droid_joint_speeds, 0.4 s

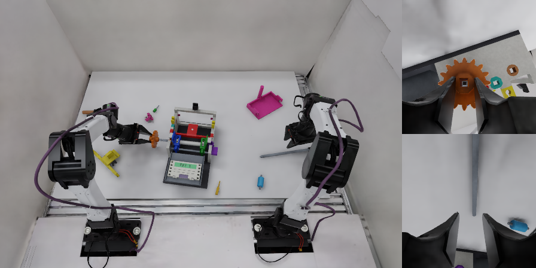R joints -17 101 78 -64 4 66, 313 -377 94, 4 -8 -100, -99 -13 -3, 30. L joints 2 104 65 -38 34 -77, 352 197 72, 20 -56 -80, 93 -14 33, 26. Camera -170 -14 946, 53 -1 -85, -1 -100 0

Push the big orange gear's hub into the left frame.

[0.00, 0.00, 0.00, 0.00, 0.00, 0.00, 0.68, -0.04, -0.02, -0.02, 0.03, -0.01, -0.05, 1.00]
